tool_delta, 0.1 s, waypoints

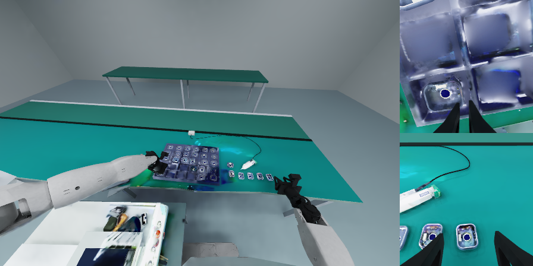R 484 668 291, 10 40 91, 99 -1 -10, 50. L -252 714 362, 6 98 17, 95 0 -30, 9. Base. Camera 777, 0 70 72, 100 0 0

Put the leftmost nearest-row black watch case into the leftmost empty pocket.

R500500500500499500501 L510533488500500503499
